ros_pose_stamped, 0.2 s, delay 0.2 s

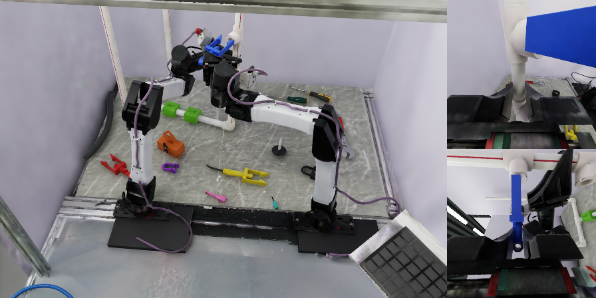R 298 101 447, 99 11 7, 7 2 -100, 20. L 429 19 360, 23 -93 28, -97 -25 -4, 25. Camera -740 -45 1165, 67 7 -74, 9 -100 -1
right_pose: {position: {x: 0.2980, y: 0.1014, z: 0.4465}, orientation: {x: -0.505, y: 0.459, z: -0.483, w: 0.549}}
right_gripper: {position: 0.0199}
left_pose: {position: {x: 0.4285, y: 0.0191, z: 0.3604}, orientation: {x: 0.464, y: -0.379, z: 0.639, w: 0.483}}
left_gripper: {position: 0.0250}

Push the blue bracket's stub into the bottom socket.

right_pose: {position: {x: 0.2874, y: 0.1051, z: 0.4475}, orientation: {x: -0.502, y: 0.461, z: -0.486, w: 0.547}}
right_gripper: {position: 0.0000}
left_pose: {position: {x: 0.4350, y: 0.0213, z: 0.3603}, orientation: {x: 0.465, y: -0.370, z: 0.648, w: 0.477}}
left_gripper: {position: 0.0000}
